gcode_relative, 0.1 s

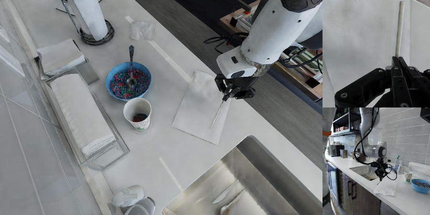R 485 101 237, 2 -1 -100, -43 90 -2, 4. Camera 837 218 739, -24 -37 -90, -83 55 0

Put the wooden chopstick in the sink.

G91 G1 X5.7 Y13.6 Z0.4 A0.1 B0.0 C-0.9 S0.1
